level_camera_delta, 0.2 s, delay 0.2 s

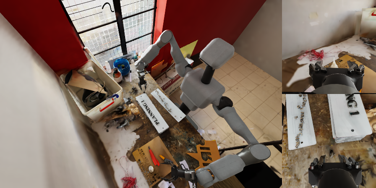R 29 1150 752, 16 93 -34, -90 0 -43, 45. L 145 1044 -26, -90 42 11, 12 0 99, 88. Camera 1193, 0 86 52, 100 0 0

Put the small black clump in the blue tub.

R504524491500500500501 L500500500500500500501
